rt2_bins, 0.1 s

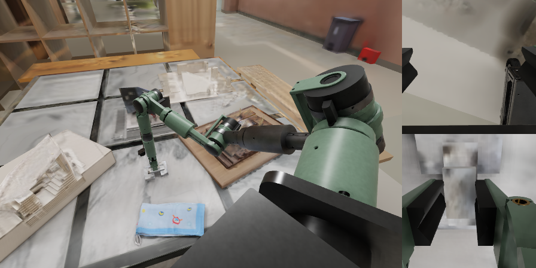R 674 -294 55, 0 -1 -100, 90 -44 1, 24. L 495 442 172, -1 -1 -100, -1 -100 1, 75. Base. Head -44 40. Camera 87 -40 757, 55 -53 -65, -69 -72 0

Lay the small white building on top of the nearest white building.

0 128 128 128 128 128 128 255 128 128 128 128 128 128 0 128 128 128 128 128
